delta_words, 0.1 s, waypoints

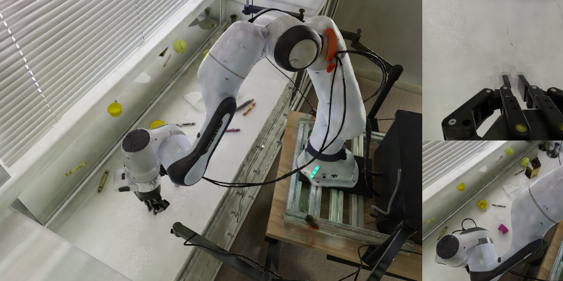R -180 979 493, -1 100 -4, 83 -2 -55, 19. Camera 1004, 0 78 62, 100 -1 0

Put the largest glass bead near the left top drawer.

R left 8 down 11 away 6 tipaway 2 cw 1 close 19
